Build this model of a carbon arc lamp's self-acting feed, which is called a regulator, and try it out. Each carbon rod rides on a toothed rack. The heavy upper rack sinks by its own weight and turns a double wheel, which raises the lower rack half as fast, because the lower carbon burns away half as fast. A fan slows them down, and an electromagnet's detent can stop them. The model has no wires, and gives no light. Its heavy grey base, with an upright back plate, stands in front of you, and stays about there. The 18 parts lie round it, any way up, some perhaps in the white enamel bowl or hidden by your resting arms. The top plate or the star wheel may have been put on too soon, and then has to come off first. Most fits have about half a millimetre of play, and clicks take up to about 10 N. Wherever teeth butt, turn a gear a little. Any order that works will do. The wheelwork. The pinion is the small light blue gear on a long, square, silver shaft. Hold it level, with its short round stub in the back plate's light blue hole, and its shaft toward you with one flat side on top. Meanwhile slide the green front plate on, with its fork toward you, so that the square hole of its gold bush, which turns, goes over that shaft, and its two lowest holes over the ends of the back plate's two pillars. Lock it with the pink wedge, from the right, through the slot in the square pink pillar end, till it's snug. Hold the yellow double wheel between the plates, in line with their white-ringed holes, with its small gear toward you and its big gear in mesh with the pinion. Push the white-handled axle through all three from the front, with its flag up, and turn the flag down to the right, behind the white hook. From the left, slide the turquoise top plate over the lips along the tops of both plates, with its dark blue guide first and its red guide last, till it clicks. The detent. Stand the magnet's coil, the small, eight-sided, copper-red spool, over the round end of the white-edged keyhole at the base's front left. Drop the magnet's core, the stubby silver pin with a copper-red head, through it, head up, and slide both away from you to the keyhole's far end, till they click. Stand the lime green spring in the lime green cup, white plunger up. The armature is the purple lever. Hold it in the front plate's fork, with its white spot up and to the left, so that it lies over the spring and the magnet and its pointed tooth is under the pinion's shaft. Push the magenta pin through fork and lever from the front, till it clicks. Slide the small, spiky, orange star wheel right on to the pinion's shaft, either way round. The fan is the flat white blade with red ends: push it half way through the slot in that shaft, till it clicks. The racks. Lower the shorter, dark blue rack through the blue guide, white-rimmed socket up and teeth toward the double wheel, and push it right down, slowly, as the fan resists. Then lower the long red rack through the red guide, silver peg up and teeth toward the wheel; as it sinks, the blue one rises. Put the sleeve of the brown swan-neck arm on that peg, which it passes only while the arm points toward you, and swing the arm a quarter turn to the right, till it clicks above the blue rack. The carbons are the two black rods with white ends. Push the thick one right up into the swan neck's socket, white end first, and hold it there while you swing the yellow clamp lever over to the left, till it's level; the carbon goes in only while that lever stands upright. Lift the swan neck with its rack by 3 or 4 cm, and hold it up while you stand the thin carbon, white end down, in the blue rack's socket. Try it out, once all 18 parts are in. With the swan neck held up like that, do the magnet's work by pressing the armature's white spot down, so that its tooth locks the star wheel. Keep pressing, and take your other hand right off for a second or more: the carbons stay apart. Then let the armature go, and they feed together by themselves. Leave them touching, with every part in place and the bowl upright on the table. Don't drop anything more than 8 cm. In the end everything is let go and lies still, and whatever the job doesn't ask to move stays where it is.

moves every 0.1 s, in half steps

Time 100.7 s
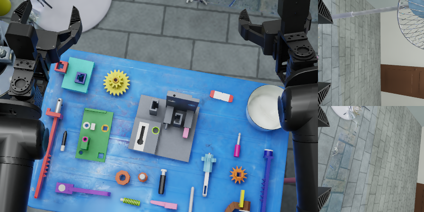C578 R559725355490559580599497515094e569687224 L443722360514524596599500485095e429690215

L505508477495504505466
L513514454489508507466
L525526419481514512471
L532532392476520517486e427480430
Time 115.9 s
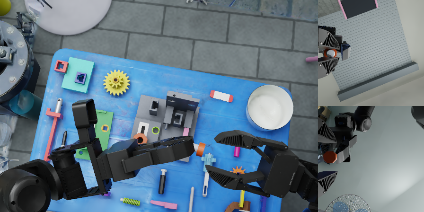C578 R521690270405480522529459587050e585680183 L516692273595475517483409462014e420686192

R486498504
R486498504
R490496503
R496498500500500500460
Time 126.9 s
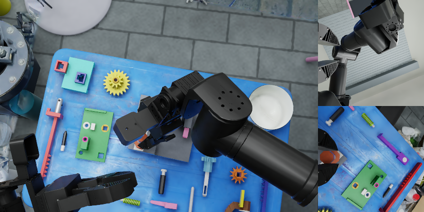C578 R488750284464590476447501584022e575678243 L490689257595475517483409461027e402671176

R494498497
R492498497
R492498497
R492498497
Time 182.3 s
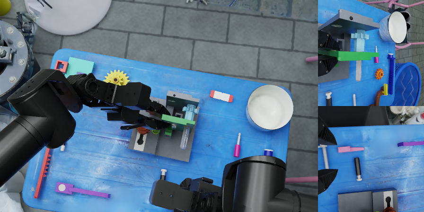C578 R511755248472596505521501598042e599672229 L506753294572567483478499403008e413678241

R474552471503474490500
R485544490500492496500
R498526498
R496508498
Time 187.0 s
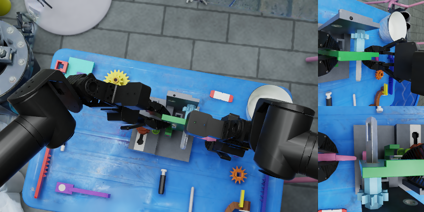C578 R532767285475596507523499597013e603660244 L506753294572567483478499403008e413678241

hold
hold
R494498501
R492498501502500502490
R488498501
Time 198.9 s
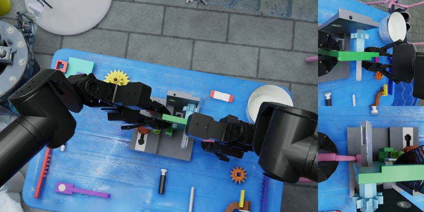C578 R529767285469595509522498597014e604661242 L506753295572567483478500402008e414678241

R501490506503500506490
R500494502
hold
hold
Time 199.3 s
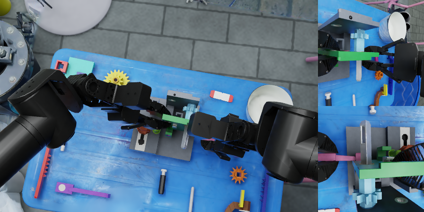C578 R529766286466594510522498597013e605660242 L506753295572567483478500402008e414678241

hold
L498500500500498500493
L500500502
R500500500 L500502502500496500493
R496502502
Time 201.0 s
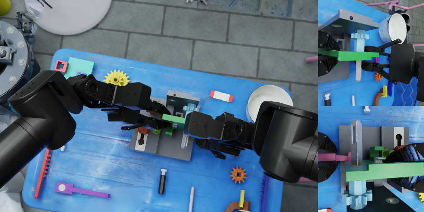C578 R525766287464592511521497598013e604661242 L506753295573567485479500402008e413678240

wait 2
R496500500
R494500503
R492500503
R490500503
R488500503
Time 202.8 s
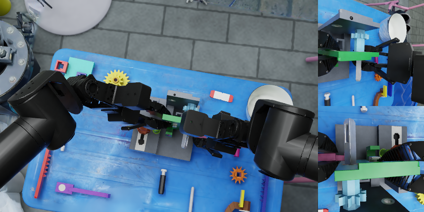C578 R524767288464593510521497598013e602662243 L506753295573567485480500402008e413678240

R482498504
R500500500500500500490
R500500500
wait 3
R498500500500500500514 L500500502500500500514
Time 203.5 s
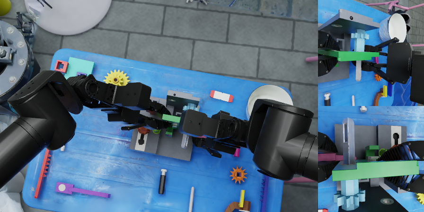C578 R524767288464593510521497598014e602662243 L506753295573567485480500402009e413678240

R498500500500500500514 L500500502500500500514
R500500500500500500512 L500500500500500500511
R502500500500500500505 L502498500500500500505
hold
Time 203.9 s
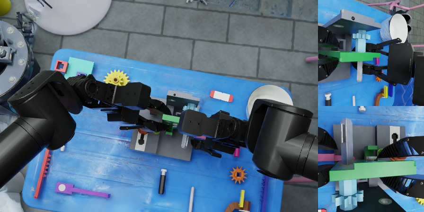C578 R523766288464593511521497598026e602662243 L506753295572567485480499402020e413678240

L504496500
hold
hold
R506490499 L488488503
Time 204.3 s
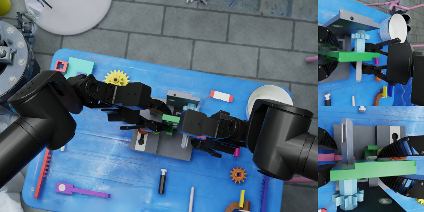C578 R523766288464593511521497598026e603661243 L506752295573567485480500402021e412678240

R510478497 L474476505
R516462496 L441468499
R518452496 L420466487
R516460498 L401490465500498502530
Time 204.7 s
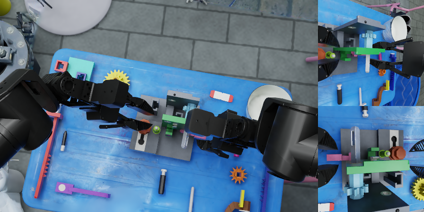C578 R526759287464593511521497598026e607658242 L493746294573567485480500402025e403674236

R510472499 L397512444500496502530
R506486497 L393524432498496502522
R502496500 L393524432498498502508
L394524434498498504500
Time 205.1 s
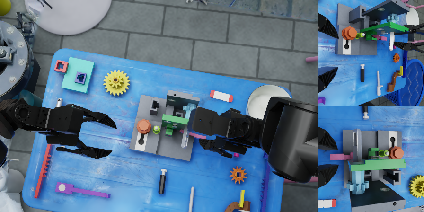C578 R527756287464593511521497598026e608656242 L471750282572568487482500402050e389667225

L394524434498496504500
L394522434
L389524432498496502500
L388526435498496504500
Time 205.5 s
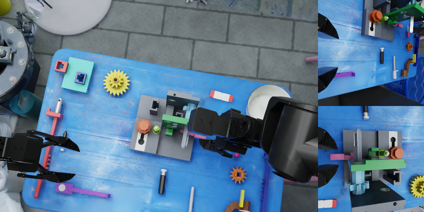C578 R527756287464593511521497598026e608656242 L450754269571569489484500401050e380658217

L387528433498496504500
L414536439
L441548444496496504500
L486542465
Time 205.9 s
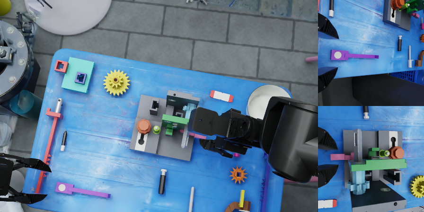C578 R527756287464593511521497598026e608656242 L435761258570571490487500401050e378656213

L514536482
L516518496
L502506500
L496502500
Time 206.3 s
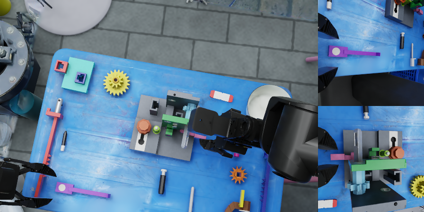C578 R527756287464593511521497598026e608656242 L437764257570570490487499401050e380659212

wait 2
L508512499502504502500
L518520500502506502500
L520514500
L514512498
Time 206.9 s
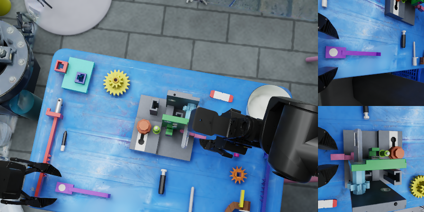C578 R527756287464593511521497598026e608656242 L439767257569571489484500401050e382661213

L514514498500502500500
L518514498
L512510499
L510510497
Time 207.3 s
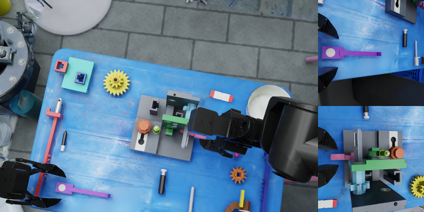C578 R527756287464593511521497598026e608656242 L441770257569571489484500401050e383663213

L512510497
L514510498
L510506499
L506504499502502500460
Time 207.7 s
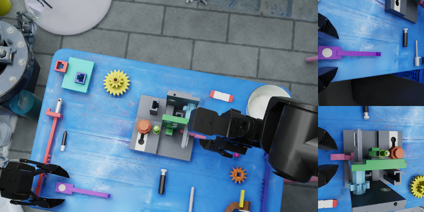C578 R527756287464593511521497598026e608656242 L443771256569571489483500401046e385665214

L504502498500502500460
L506500499500500498460
L504500500500500498478
L504500500500500500477
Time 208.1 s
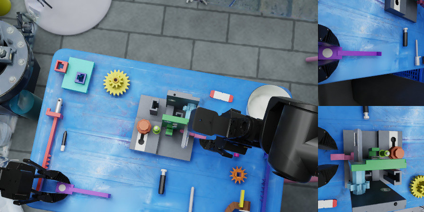C578 R527756287464593511521497598026e608656242 L443771256569571488483501401024e385665214

L504500500500500500477
hold
hold
hold
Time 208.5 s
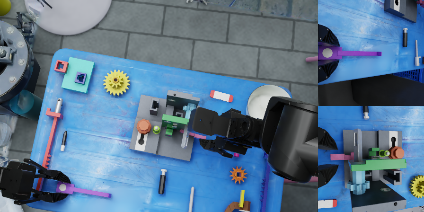C578 R527756287464593511521497598026e608657241 L444771256569571488483501401024e384664214

R505498495498514498514 L500480498
R511498489498526496514 L500460498
R516498480499542494511 L498454502
R523498473499558494500 L502460502
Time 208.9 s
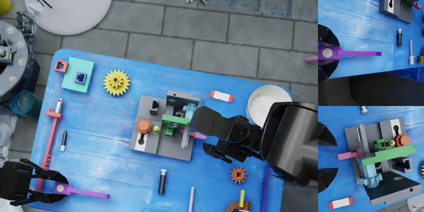C578 R531756285470594517540496592039e608659238 L443766256569571488483500401024e381660212

R525498469500564498500 L502476502
R529498468502568500500 L502492502
R531500468502568500500
R528500466504568504500
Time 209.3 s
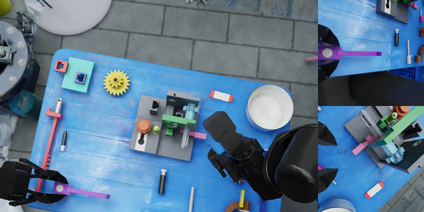C578 R537755279485594532582494557040e607668219 L444763256569571488483500401024e379658212

R529500468509568505500e489526392
R530500462509566505500e485520389
R528500461509566509500
R530500464513566509500
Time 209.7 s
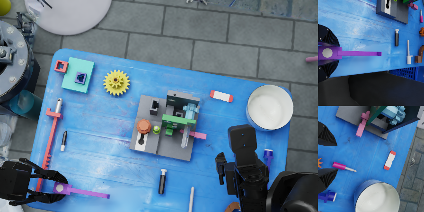C578 R544755274500590544599495510040e605672199 L444763256569571488483500401024e379658212

R527518475513556509500
R522534485511546509500
R520540502504526504500
R507538509500508502500
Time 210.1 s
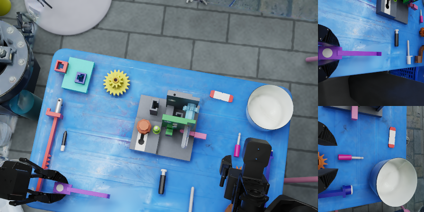C578 R548760271508588548599500484040e599674188 L444763256569571488483501401024e379658212

R506518515
R503504508
hold
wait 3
R501514506
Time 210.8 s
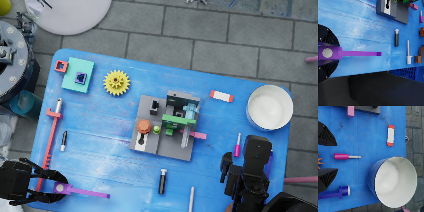C578 R548763274508587548598500483040e598675189 L444763256569571488483501401024e379658212

R499526512500504498500
R499520510
R499514508
R503516510502502500500
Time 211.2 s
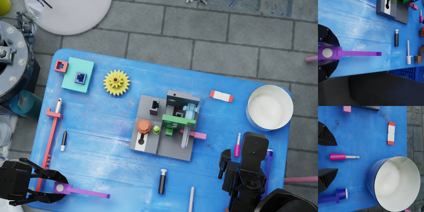C578 R548767276510587548598500481040e595677191 L444763256569571488483501401024e379658212

R501516508
R500514504
R501512506
R501512508
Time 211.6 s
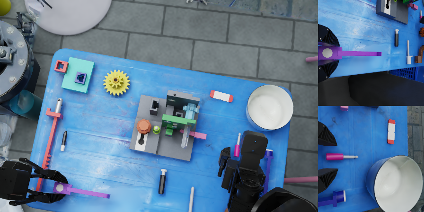C578 R549770277510587549598500480040e594678191 L444763256569571488483501401024e379658212

R501512508
R500508504
R500504502500502500460
R500502502500500500460
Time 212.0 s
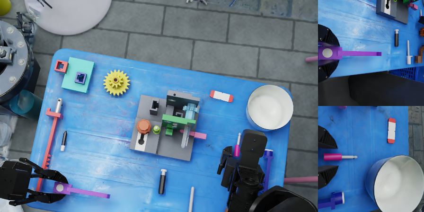C578 R549771278510587549598500480030e593679192 L444763256569571488483501401024e379658212

R500502502500500500471
R500500500500500500489
R500500498500500500489
R500500498500500500489
R500476498 L516490516500500502490
R498452498 L532482533500500504490
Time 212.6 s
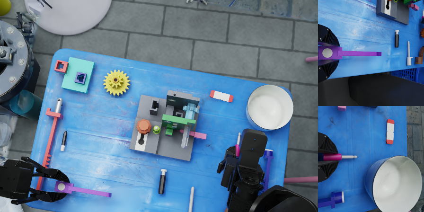C578 R549768278510587549598500480012e594678191 L446762258568572488483500401024e380658213

R461438492506500517490 L560462564503502506490
R426434484512500535490 L578452582503502508490
R398446470513500547490 L595442594505504507490
R386456469514502555490 L591444592505504507490
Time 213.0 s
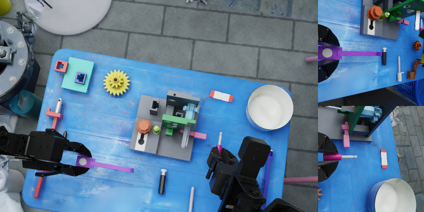C578 R532756276487581557594528481013e595675185 L461754273563577488482499402024e383662219

R375482464513500557490 L593444592505502507490
R373502462511498557490e448508450 L591446590503502508490
R391520466506498552490e445514464 L586448585505504505490
R412526474503500544490 L576454578505502507490
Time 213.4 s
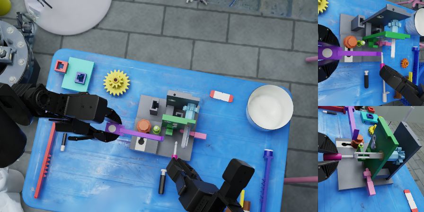C578 R507755270456564562575565486013e587677177 L478744291558581489481500402024e393669230

R456520503501500524490 L558488546
R487512526499500508490 L548518519
R501500530 L530538499
R501498510 L524534497
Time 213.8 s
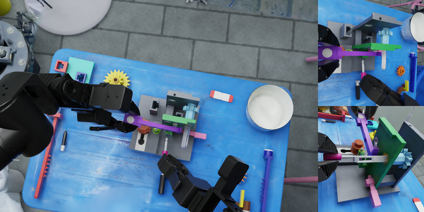C578 R503757273451561563570570486013e583679179 L487747294557581489481500402024e401673235

L512520501
L502508502
hold
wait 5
L504504500
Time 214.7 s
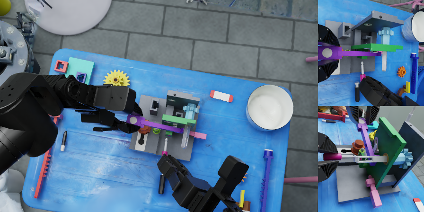C578 R503757273451561563570570486013e583679179 L488749294557582489481500402024e402674236

L508508497500502502490
L509512495
L510512497
L506508497
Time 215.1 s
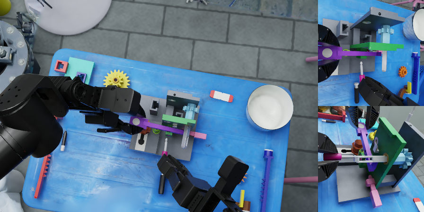C578 R503757273451561563570570486013e583679179 L490751294556582489480500402024e404675236

L506508499
L506510499
L506512497
L504510498
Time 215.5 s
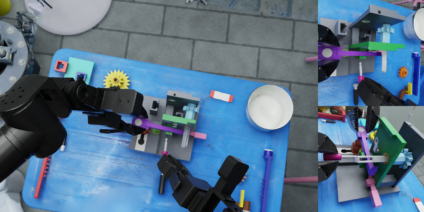C578 R503757273451561563570570486013e583679179 L491753294556582489480500402024e405676236

L500508498
L500506498
L500508498
L500506498
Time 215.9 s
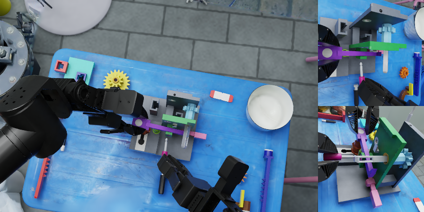C578 R503757273451561563570570486013e583679178 L491754294556582489480500402024e405676236

hold
hold
hold
R500502500502504500490
R500504500506506499490 L500502500
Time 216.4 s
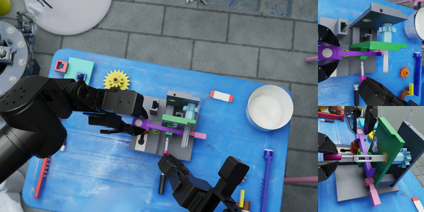C578 R503757273452561563570570486013e583679178 L491754294556582489480500402024e405676236

R498504498508508499490
R498504496508510499490
R496502500504506500490
R499502506
